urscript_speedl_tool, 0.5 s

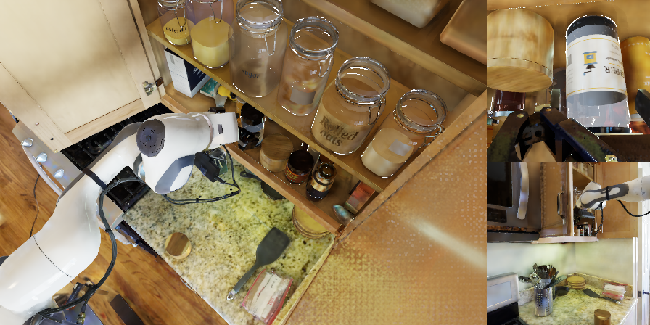R 14 749 495, 54 67 51, -69 -1 73, 77. Camera 1361, 1 89 46, 100 -1 0

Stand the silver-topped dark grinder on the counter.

speedl(in_tool([0.014, -0.109, -0.035, 0.11, -0.13, 0.08]), a=5)
rq_move(30)
